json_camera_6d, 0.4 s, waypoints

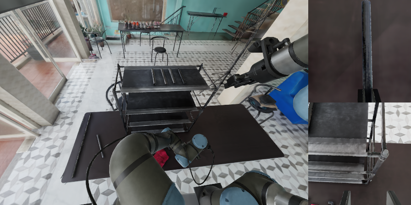R 344 -76 481, -12 20 97, 99 -8 14, 45. L 297 383 837, 18 57 80, 36 72 -59, 11. Camera 952, 6 -65 -76
{"right": {"position": [0.344, -0.076, 0.481], "rotation": [-0.103, -0.976, 0.192, 0.987, -0.077, 0.142], "gripper": 0.045}, "left": {"position": [0.297, 0.383, 0.837], "rotation": [0.918, -0.390, 0.075, 0.355, 0.723, -0.592], "gripper": 0.011}}

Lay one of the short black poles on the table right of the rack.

{"right": {"position": [0.344, -0.076, 0.481], "rotation": [-0.102, -0.976, 0.191, 0.987, -0.076, 0.141], "gripper": 0.046}, "left": {"position": [0.444, 0.399, 0.857], "rotation": [0.937, -0.345, 0.043, 0.299, 0.735, -0.609], "gripper": 0.000}}
